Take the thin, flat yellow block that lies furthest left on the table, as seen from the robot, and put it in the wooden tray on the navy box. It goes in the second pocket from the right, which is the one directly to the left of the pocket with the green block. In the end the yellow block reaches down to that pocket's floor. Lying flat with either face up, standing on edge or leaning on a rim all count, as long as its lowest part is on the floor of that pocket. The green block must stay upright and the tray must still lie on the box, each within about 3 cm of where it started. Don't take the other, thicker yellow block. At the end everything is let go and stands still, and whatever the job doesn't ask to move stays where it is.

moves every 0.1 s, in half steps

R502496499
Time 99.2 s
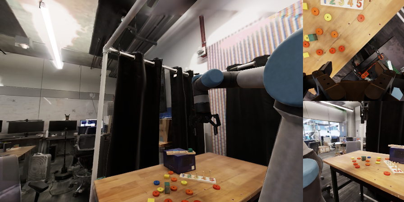C492 R566523405502600497596497472085

R508484500
R520468498496500501500
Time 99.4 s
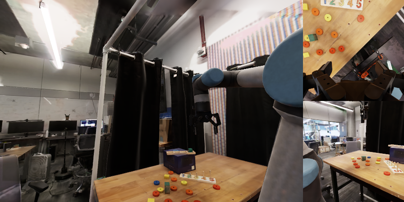C492 R567521405502600498596497472085

R530448495494502500500
R539432492490502501500
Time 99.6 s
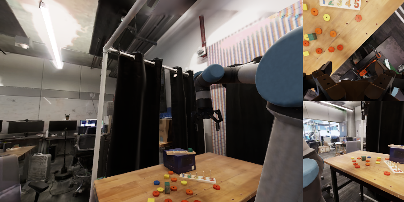C492 R570516404502600495596497472085

R546418486490502501500
R554408479489502504500
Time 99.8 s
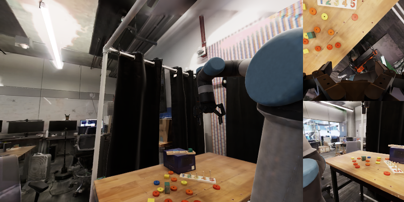C492 R574508403501600492596497472085

R555398469489504504500
R556392458487504506500
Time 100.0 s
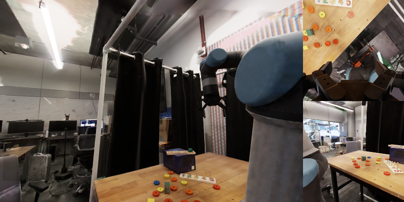C492 R579499400500599489596497471085

R553386446485504507500
R549386435486504508500
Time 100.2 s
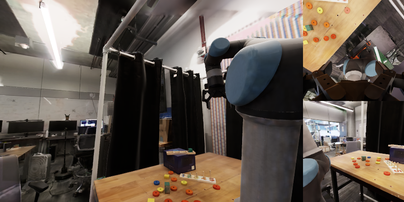C492 R584488395498599485595498470085

R540386425486504510500
R528390414487504512500
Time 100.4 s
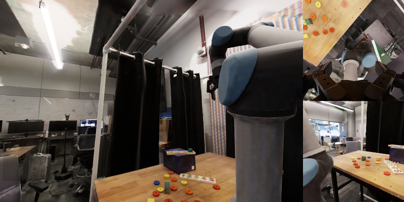C492 R587477388494598481595500468085

R516394407488504514500
R502402403488506514500
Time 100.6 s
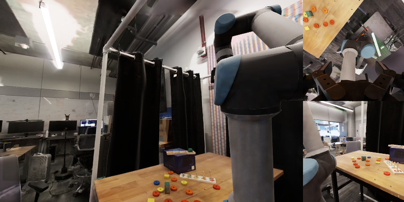C492 R588468379490597478594502467085

R489410403490506516500
R475420405491506517500
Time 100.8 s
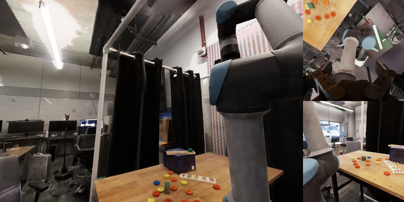C492 R587459370485596475594506465085

R462432411493504517500
R452442418493504517500
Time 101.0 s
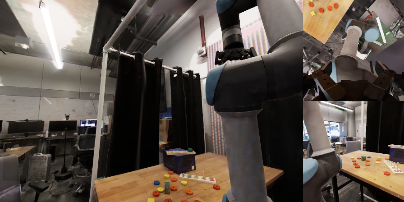C492 R583453362480594473593510464085

R446454425495504516500
R442462434497506518500
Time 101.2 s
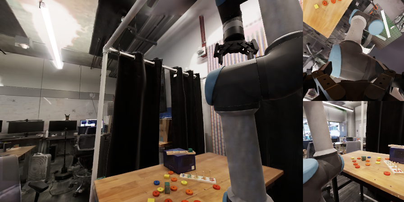C492 R578449355475593472592514462085

R441472445498506515500
R443478457500504515500
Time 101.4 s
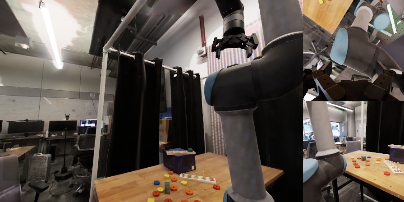C492 R573447350470591473590518461085

R448486466500504513500
R457490475499504511500
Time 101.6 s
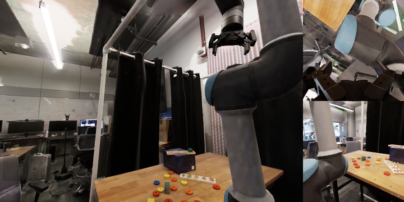C492 R568445347466590473589521460085

R468494485498502507500
R481496491
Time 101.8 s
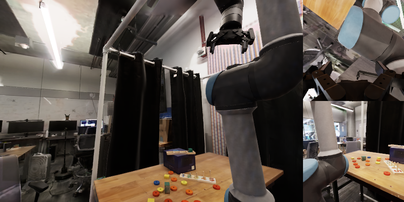C492 R565445345465590473589523459085

R493498496
hold
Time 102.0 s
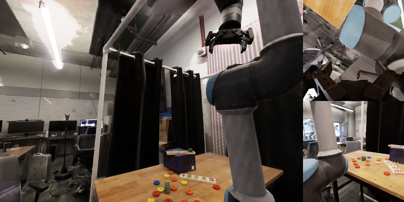C492 R564445345465590473589523460085

hold
hold
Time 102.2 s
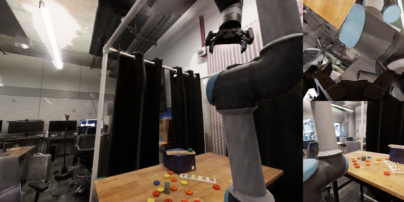C492 R564445345465590473589523459085

hold
R501500502509500489500
R503502503520500475500
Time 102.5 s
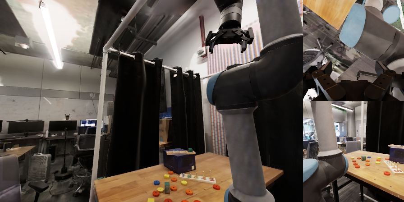C492 R565445345468592476589521460085

R503502503527500465500
R503502503527500465500
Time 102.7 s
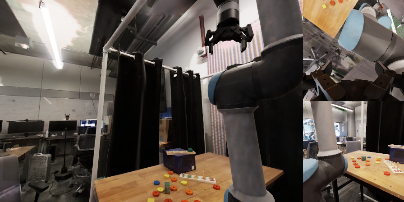C492 R565445345478596484591514462085

R502500501529500464500
R502500501528500462500
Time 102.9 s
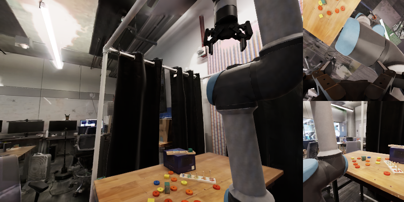C492 R565445346489599493592507462085

R502500501528500462500
R503500503526500463500
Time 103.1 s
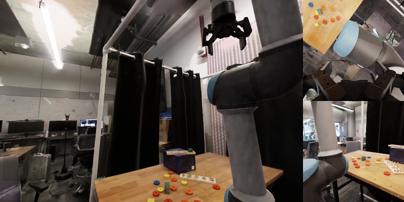C492 R565445346501600501593499463085

R503500503518500476500
R502498501507500489500
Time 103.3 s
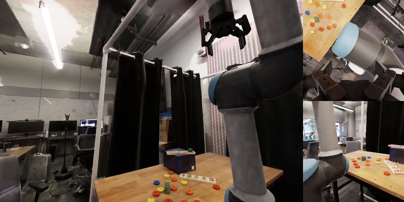C492 R565445346509599507593494463085

hold
hold
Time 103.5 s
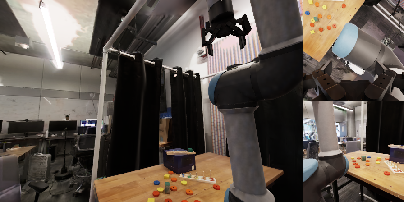C492 R566445346509599507593494463085

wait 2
R495502497
R480510489
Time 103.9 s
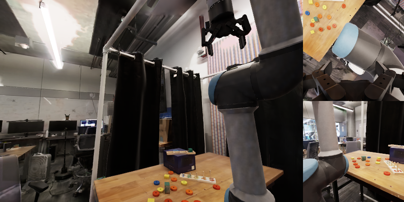C492 R565445346509599507593494463085

R456524478498498501500
R429538467498496501500
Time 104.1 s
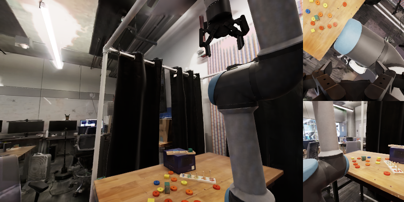C492 R561448344509599506593494463085

R405554462496494499500
R384570462496492499500
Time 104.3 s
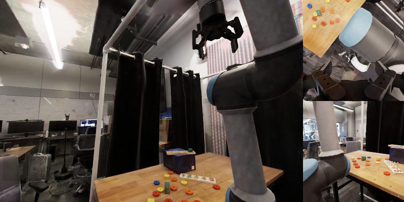C492 R552453340509599505594494465085

R365588470496490501500
R350606483496490501500
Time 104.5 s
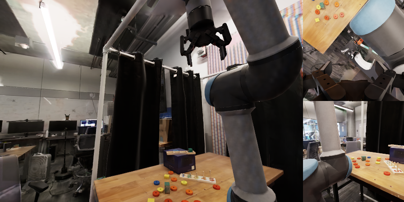C492 R540461337508600504595494469085

R340626503496490501500
R334646526494488502500
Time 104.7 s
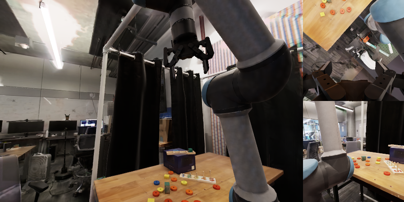C492 R525472338508600503596494472085

R337666548495488504500
R346682572495488504500
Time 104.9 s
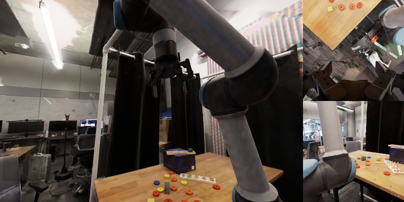C492 R511487342506600501597494476085

R362696595497488503500
R381704616497486503500
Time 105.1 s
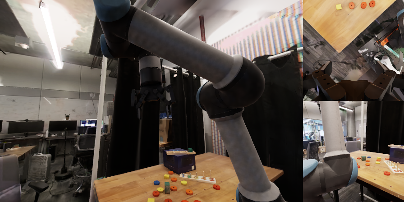C492 R498505351505600500598495480085

R404710632499486502500
R431712642499488502500
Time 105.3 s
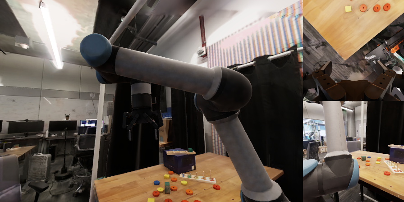C492 R490524363504600500599496484085

R458712644499488502500
R481704644499488502500
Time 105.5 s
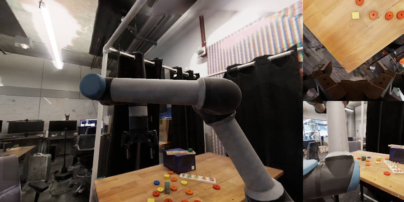C492 R487543376503600500599497488085

R504692635499488502500
R519676624499490502500
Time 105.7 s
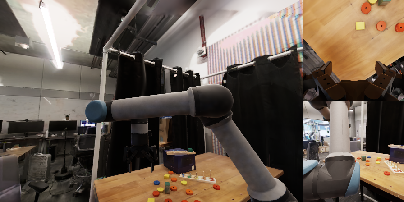C492 R487560388502600500600498492085

R533658607501492502500
R536634591501494502500
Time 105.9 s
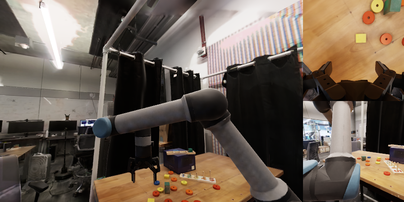C492 R490574398501600500600499494085

R537608572501494502500
R530580551
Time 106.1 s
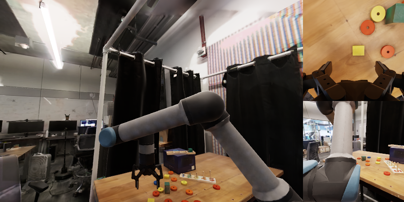C492 R493583404500600500600500496085

R520552532
R508524514
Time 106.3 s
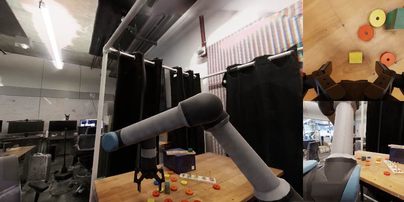C492 R495587406500600500600500496085

R504510505
R502504501
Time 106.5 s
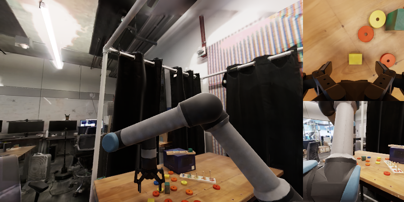C492 R495587407500600500600500496085

R501504502
hold
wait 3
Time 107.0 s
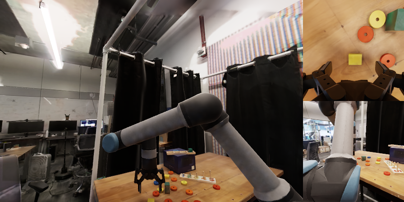C492 R495587407501600500600499496085

R502506499500500500479
R502510499500500500479
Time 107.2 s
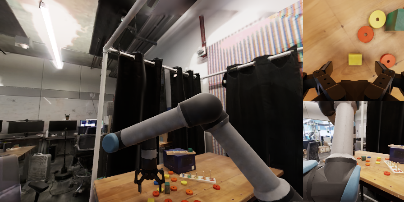C492 R495588407500600500600500496076

R504514501500500500482
R502512501
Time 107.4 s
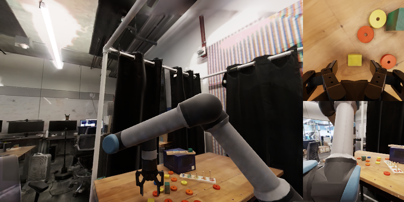C492 R495589407500600500600500496064

R502510501
R502510499500500500480
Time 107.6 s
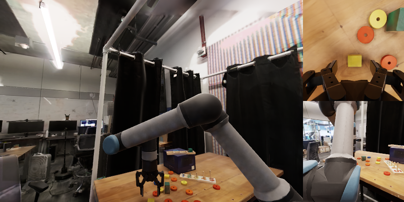C492 R495590407500600500600500496064

R502510499500500500480
R502510499500500500481
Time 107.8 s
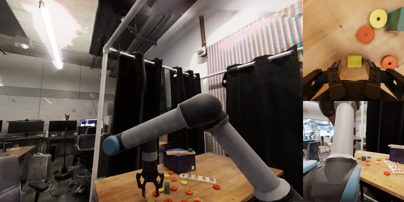C492 R495590407500600500600500496046

R502508499
R502510499
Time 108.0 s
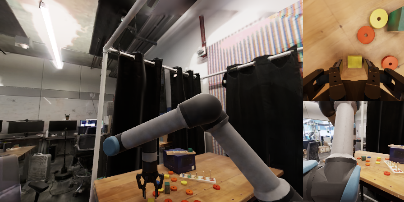C492 R495591407500600500600500496044

R502510499
R502508499
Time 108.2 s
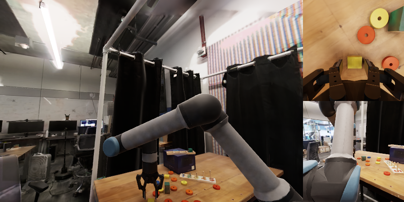C492 R495592407500600500600500496044

R504508499
R502506499
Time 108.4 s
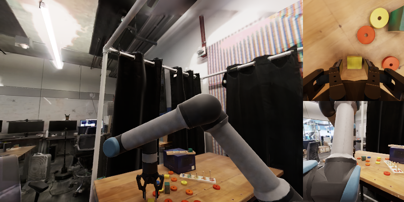C492 R496592407500600500600500496044

R502506499
R502506499
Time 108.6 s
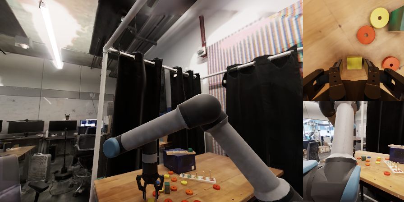C492 R496592407500600500600500496044

R502506499
R502506499
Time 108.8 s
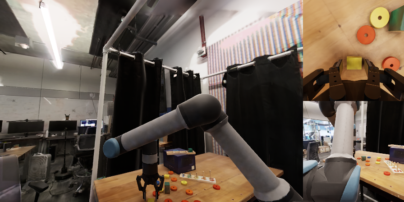C492 R496593407500600500600500496044

R502506499
R502508499
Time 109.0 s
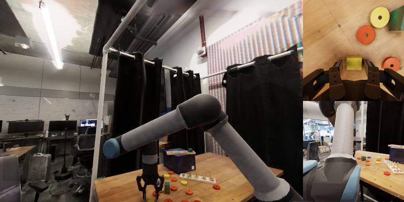C492 R496593407500600500600500496044

R500508500
R500506500
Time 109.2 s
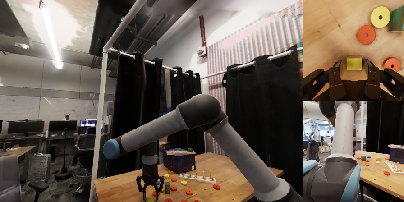C492 R496594407500600500600500496044

R502504499
hold
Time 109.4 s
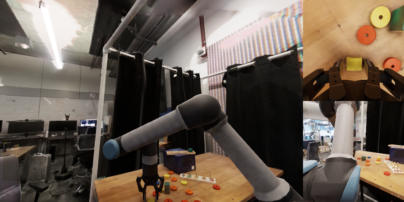C492 R496594407500600500600500496044

hold
hold
hold
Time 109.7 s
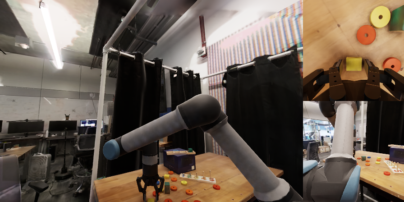C492 R496594407500600500600500496044

R500500500500500500460
R500500500500500500460
